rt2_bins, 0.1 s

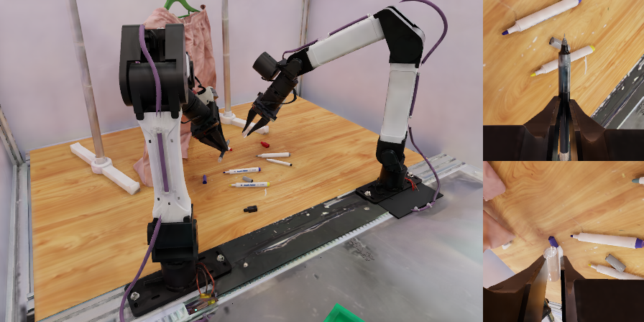R 324 -45 108, 40 39 -83, -62 -55 -56, 13. L 259 74 119, -3 -63 -78, -52 -66 55, 9. Camera -422 409 532, 74 -43 -52, -50 -86 0

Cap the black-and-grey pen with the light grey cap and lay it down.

0 127 129 129 128 127 129 255 129 126 128 127 128 127 255
